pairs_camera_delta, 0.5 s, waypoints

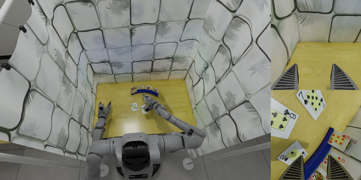R 98 67 1549, -32 -30 90, -65 -62 -44, 64. L -291 123 1484, -5 -50 86, 100 -8 1, 89. Camera 1447, -3 -49 -87

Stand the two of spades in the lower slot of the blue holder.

R: position x=+27 y=+13 z=+11 rotation rx=+4.3 ry=+31.6 rz=-30.9 grip=-1 | L: position x=+0 y=+0 z=+0 grip=+1
